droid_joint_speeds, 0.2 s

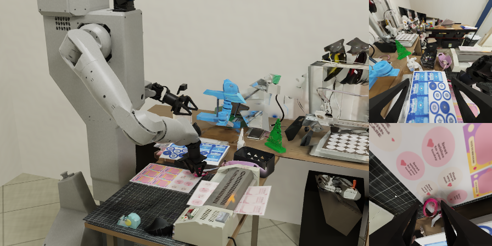R joints -55 -25 103 95 85 53 39, 396 67 24, 7 10 -99, -84 55 0, 46. L joints -52 4 4 -143 6 22 1, 319 240 264, 93 -3 -37, -3 -100 1, 89. Camera 955 -1659 933, -32 88 -34, 94 34 0

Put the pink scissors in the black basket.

[0.00, 0.11, 0.01, -0.16, 0.04, 0.00, -0.09, 0.48, 0.00, 0.00, 0.00, 0.00, 0.00, 0.00, 0.00, 0.01]
